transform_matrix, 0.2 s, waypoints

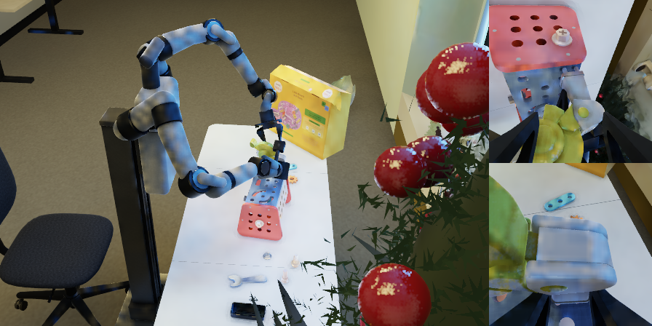R 432 107 194, 14 80 -58, 99 -17 0, 32. L 399 189 261, 29 -48 -83, 95 6 30, 55. Camera 500 -1527 1342, -10 82 -56, 99 12 0
right matrix: 0.100 0.986 0.135 0.432 0.571 -0.168 0.803 0.107 0.815 -0.003 -0.580 0.194; gripper: 0.032
left matrix: 0.095 0.953 0.287 0.399 0.876 0.057 -0.479 0.189 -0.473 0.297 -0.830 0.261; gripper: 0.055

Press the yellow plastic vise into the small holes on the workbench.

right matrix: 0.102 0.985 0.136 0.425 0.573 -0.170 0.802 0.102 0.813 -0.004 -0.582 0.191; gripper: 0.000
left matrix: 0.095 0.953 0.287 0.399 0.876 0.057 -0.479 0.189 -0.473 0.297 -0.829 0.261; gripper: 0.056
